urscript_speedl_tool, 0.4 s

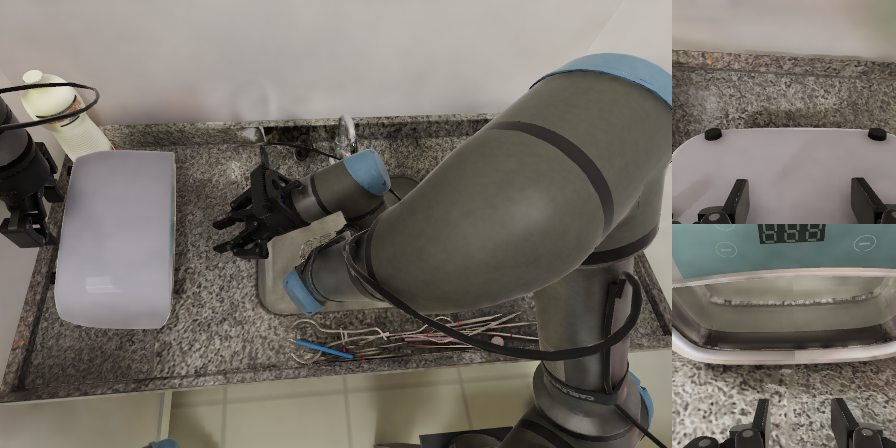R -181 673 321, -87 48 -14, -16 0 99, 44. L -403 552 286, -17 99 -3, -17 0 99, 69. Camera 760, 4 89 46, 100 -5 0

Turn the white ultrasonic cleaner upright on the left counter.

speedl(in_tool([-0.009, 0.000, 0.104, 0.00, 0.00, 0.00]), a=5) # right
rq_move(128) # right
speedl(in_tool([0.003, 0.000, -0.003, 0.00, 0.01, 0.00]), a=5) # left
rq_move(51) # left
